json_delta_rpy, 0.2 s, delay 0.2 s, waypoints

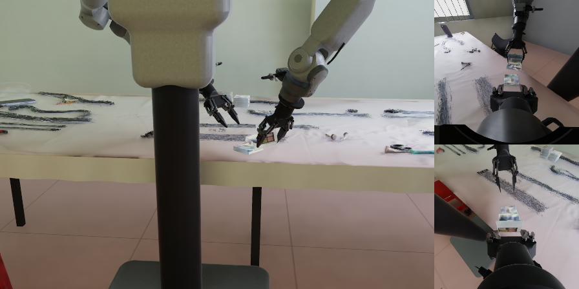R 134 -260 50, 39 32 -86, 66 -75 2, 78. L 264 -138 77, -49 -59 -64, -77 64 0, 60. Camera -1217 -235 465, 95 9 -30, 10 -100 0

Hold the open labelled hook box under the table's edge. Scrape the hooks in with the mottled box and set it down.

{"right": {"position": {"x": 16.4, "y": 0.0, "z": 0.9}, "rotation": {"roll": -4.9, "pitch": 6.2, "yaw": 4.1}, "grip": 0.80}, "left": {"position": {"x": 4.4, "y": 3.2, "z": 5.2}, "rotation": {"roll": 0.2, "pitch": 0.0, "yaw": -0.4}, "grip": 0.45}}
